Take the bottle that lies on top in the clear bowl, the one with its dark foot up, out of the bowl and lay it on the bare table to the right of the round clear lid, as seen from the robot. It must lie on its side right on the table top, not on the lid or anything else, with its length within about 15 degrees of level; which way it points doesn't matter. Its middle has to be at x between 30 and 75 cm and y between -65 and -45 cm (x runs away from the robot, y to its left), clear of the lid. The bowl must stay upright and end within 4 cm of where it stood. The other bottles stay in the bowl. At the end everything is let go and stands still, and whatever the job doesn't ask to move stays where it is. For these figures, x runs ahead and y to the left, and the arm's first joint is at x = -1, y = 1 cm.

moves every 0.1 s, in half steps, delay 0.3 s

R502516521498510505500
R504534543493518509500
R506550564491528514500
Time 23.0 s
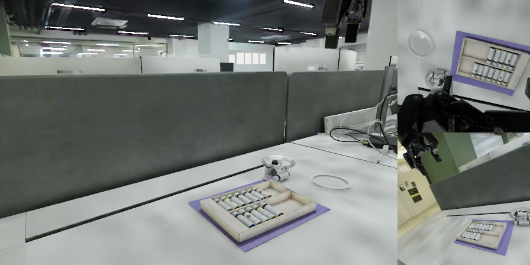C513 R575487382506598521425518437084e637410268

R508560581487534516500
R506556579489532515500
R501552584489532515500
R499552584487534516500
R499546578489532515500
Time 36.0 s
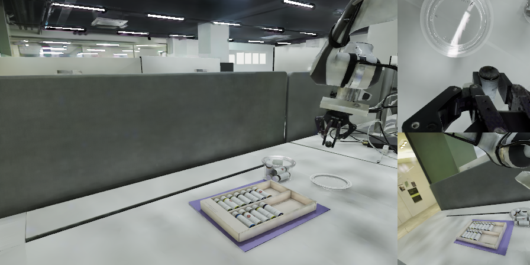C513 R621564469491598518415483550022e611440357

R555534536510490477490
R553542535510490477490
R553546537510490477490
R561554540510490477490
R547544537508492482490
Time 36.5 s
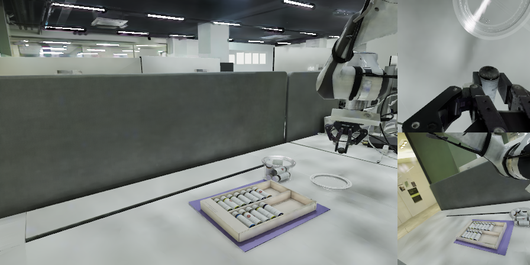C513 R634570471503597522412492546022e611445360

R539554538506492487490
R531556541505494491490
R529556547505494496490
R525554548506494498490
R515542548506494500490
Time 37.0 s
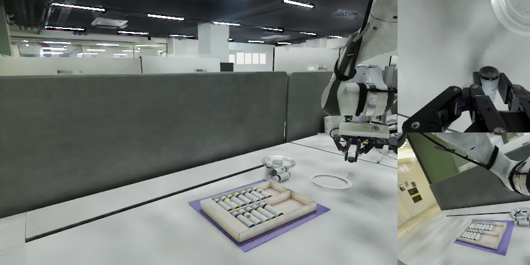C513 R644580471513596525410500544022e611451363

R503536546506494500490
R496532545504494500490
R489530543504494500490
R489528543504496500490
R491528542504496500490
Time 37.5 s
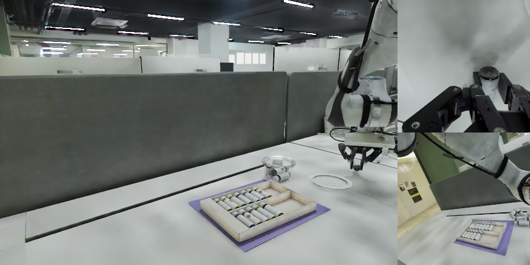C513 R650587471514596525410502544022e614457366

R493528542507496502490
R493528542507496502490
R494526539507496502490
R491518538505496502490
R489512539505496502490
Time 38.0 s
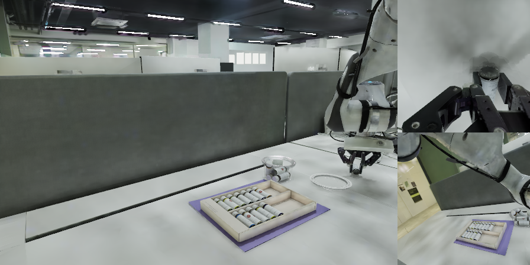C513 R650591472514596525410502543022e614460368

R488508539505496502490
R488506539505496502490
R489506537505496502490
R488506535504496500490
R492506533
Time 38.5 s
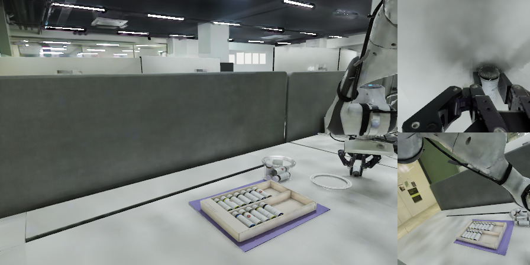C513 R650593472514596526410502543022e615462368

R492506529
R492506523
R492504518
R493504516
R493504514
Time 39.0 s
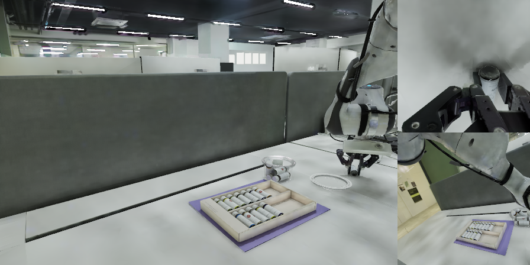C513 R650593475514595527409501542022e615463369

R493504514
R494504511
R494504507501500502524
R495504504501500502524
R496504501501500502523
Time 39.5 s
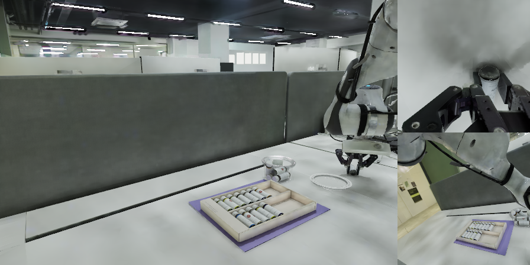C513 R650593476514595528409501541022e616464369

R500500500500500500515
R502496495498502501506
R502494495
R502494495
R502496495
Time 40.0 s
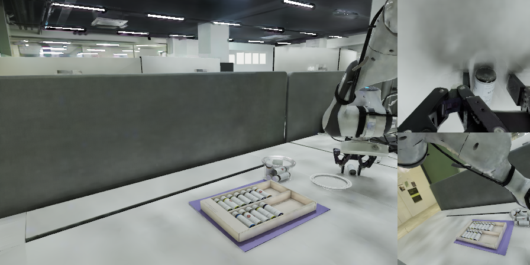C513 R649594477513595528409500541046e616466370

R502496495
R502496493
R502496493
R500496494
R499480492497500499509
R497466488497500499509
R495432483500500500518
R490402476500500500512
R487382467499500498526
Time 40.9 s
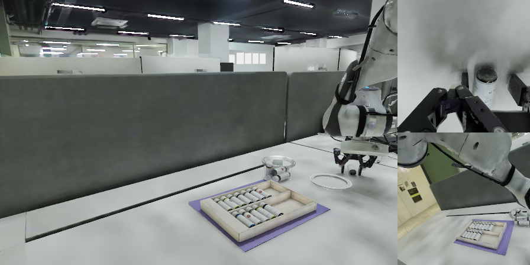C513 R649594477513595528409500542055e616464369

R484370459497500499517
R483388457497500499516
R483410457498500501506
R488446464
R492472469
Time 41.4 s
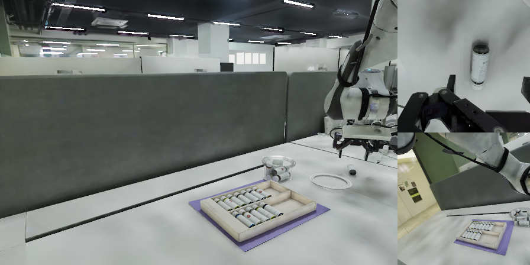C513 R648576477513595528409500542084e615454365

R497488475
R497494482
R497494486
R496490491
R495490493
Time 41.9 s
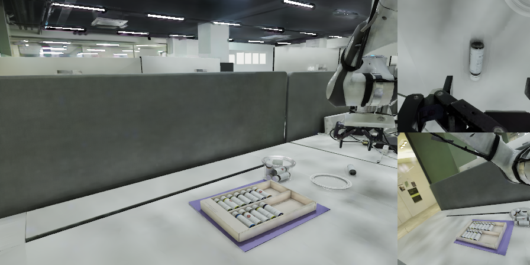C513 R647570473512595527409500542083e614446361

R497490497
R499494498
hold
R503500503
R503502503
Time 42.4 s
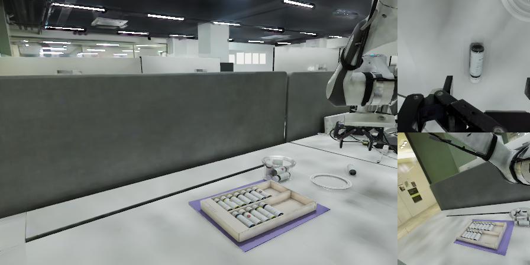C513 R646569472512596527409500541083e613445360

R501502504
R501502504
R500502504
R500502504
hold
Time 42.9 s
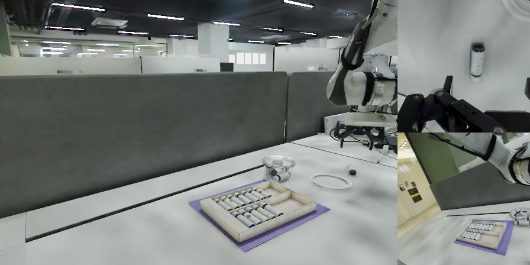C513 R647569471513595528409500542083e613445360

hold
hold
hold
hold
hold
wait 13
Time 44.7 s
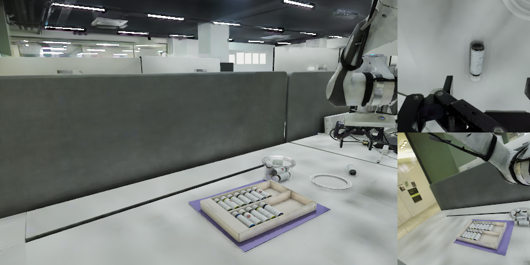C513 R647569472513595528409500542083e613445360

done
